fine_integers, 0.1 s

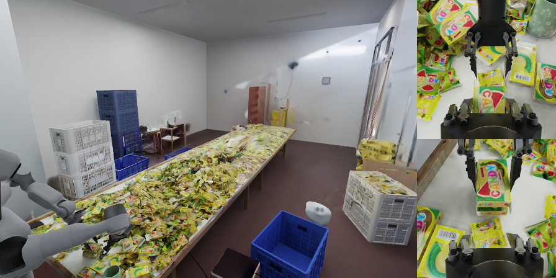R 418 -14 20, -18 50 -85, 94 34 0, 63. L 400 53 68, 18 -49 -85, -94 -34 0, 55. Camera -165 -1129 1059, 83 50 -26, 52 -86 0
41772,-1389,1996,-15184,-21746,-4373,6313,40047,5290,6787,22566,-15796,6359,5486

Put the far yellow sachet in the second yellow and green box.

40806,-1627,2646,-18213,-19735,-5231,6310,40061,5305,6773,22564,-15808,6371,1332
